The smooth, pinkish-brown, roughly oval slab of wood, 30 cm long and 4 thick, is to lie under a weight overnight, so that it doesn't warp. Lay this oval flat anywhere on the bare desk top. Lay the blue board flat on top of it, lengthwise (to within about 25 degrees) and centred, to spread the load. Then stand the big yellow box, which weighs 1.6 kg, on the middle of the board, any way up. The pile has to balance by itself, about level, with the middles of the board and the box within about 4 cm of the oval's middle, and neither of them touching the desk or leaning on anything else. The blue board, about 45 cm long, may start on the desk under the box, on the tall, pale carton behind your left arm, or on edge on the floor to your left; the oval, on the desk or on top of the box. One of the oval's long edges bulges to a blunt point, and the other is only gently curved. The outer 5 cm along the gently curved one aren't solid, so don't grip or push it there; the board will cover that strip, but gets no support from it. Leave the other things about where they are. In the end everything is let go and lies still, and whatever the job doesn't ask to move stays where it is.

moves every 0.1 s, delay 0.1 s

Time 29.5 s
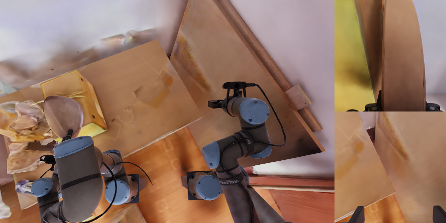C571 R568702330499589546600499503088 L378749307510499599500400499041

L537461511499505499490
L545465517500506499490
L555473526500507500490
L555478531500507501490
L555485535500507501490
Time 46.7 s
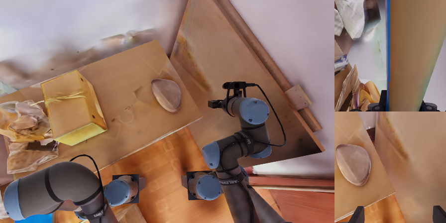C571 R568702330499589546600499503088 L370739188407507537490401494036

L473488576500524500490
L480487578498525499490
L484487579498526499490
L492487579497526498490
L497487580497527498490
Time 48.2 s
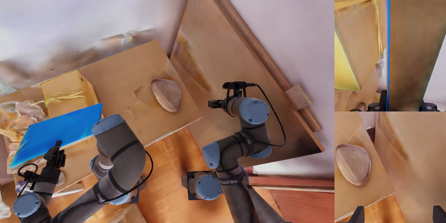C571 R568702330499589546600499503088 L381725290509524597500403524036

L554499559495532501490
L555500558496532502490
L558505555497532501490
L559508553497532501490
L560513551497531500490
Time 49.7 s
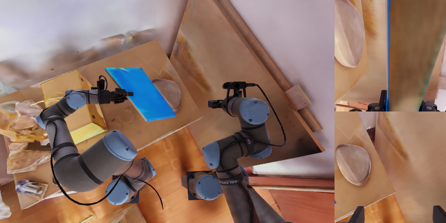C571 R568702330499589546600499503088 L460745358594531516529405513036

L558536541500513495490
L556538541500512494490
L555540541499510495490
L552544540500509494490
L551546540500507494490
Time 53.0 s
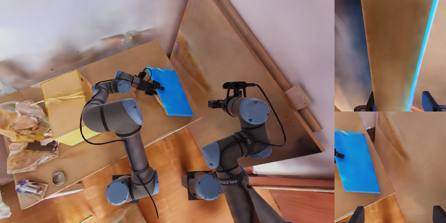C571 R568702330499589546600499503088 L499799386589544487546413520061

R485497512500494499460 L480501492498500508500
R472495523499489499460 L475492490496500512500
R464494529499486498460 L478482490495500512500
R455495535499482498460 L485457494495500512500
R449496537499481498460 L489441497495500512500
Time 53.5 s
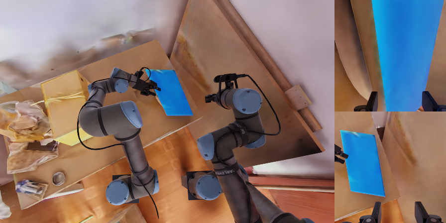C571 R558700338494589545599498517041 L491795383582555485557421523061

R445498537499480499467 L482429501503501510460
R444499536499480499483 L472430502509502507460
R443503532500480499493 L457434501518503504460
R441505530500481498500 L451438501521504502460
R440508527501481499500 L447441496525505502471
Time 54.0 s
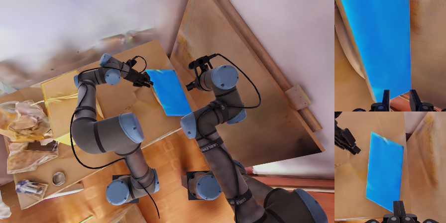C571 R534700354483590540589496546001 L479765384574566491567427513023

R439508526501481499500 L447441493525505503483
R439510523501481499500 L448440488525505505500
R438511522500481499500 L449441485525506506500
R438513520500481499500 L451442479525507508500
R438514520501481499500 L452443475525507510500
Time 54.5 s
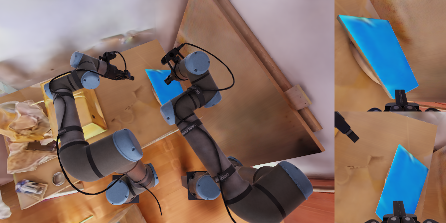C571 R507704365474590535571494570001 L455738380570570512571433479000

R438515517501482499500 L451446470526508513500
R438516516501482499500 L449449468526509515500
R438517514501482500500 L443457466526510517500
R437519513501482500500 L439463467525510518500
R438520511501482500500 L432476469524511519500
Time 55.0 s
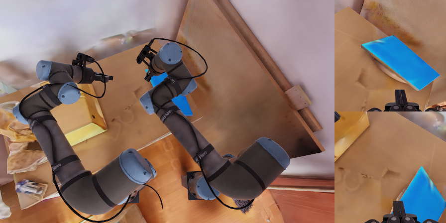C571 R479712373466590528549492587001 L432714367557575533577465446000

R437521510501482500500 L428485471522511519500
R438522508502482500500 L424500475519511519500
R438523507502483500500 L424509477517510518500
R438524504502483500500 L425521482514510516500
R438525503501483500500 L426527483512509514500
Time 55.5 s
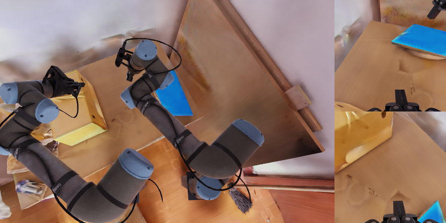C571 R451721377459589519523490597001 L399711355542576550570507429000

R439527499501482500500 L428534485509508513500
R440528497501483500500 L429537485508507512500
R442531493502483501500 L432541482506507511500
R442531492502484501500 L433543478506507511500
R443533489502483501500 L436544472505507511500
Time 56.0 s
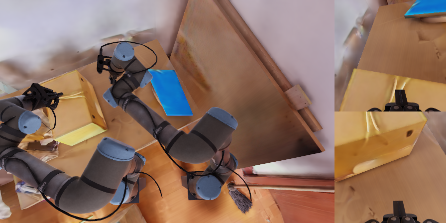C571 R425733377455589510497488599001 L367725348533576556557531424000

R443533488502484501500 L438544469505507511500
R446535485502484502500 L441544465505507511500
R447535484502485502500 L443545463505507512500
R455531484501486502500 L449542463504507511500
R461528486501488501500 L455540465503506510500
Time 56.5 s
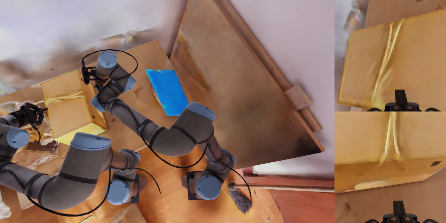C571 R400748371452588501474484595001 L339744333525577559541547422000

R474520489501491501500 L469530473502505507500
R480515492501494500500 L479523480502503505500
R490507496 L491511490
R495504498 L496507495
L501503500
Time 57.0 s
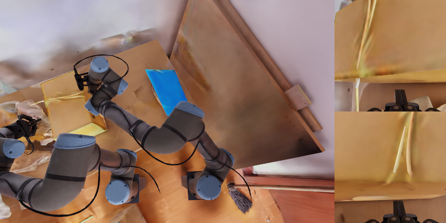C571 R390755367451587497464483592001 L327754324521577560531553421000

L501502500
L501502500
L501502500
L500502500
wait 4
R498509499 L498508507
R497517499 L497517514500499501500
R495530498 L494529524501499502500
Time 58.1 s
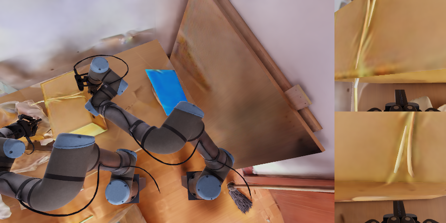C571 R390757367451587497463483591001 L327756325521577560532553421000

R495536498 L493534528502498503500
R495540497 L492537530502498503500
R495538498 L493536530502498503500
R494529498 L496530524
R493522497 L499524518501499502500
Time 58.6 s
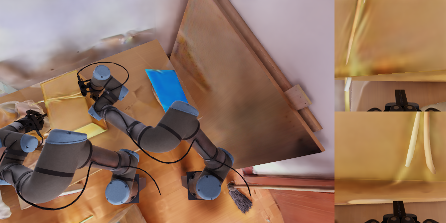C571 R388773366451587497463483591001 L324771337516576563531556424000

R493514497 L504517510
R494512497 L507514507
R494506498 L507508504
R494502499 L506503503
R495499499 L504500502
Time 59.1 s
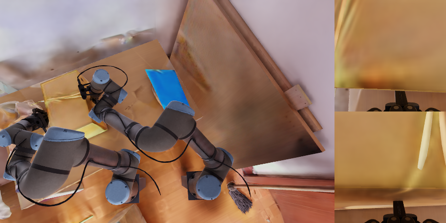C571 R385779365451587497463483591001 L326778341515576563531557424000

R495499498500499501500 L504500502
R496498497 L504500502
R495498496 L504500502500501499500
R496497496 L504500502
R495497496 L505500502
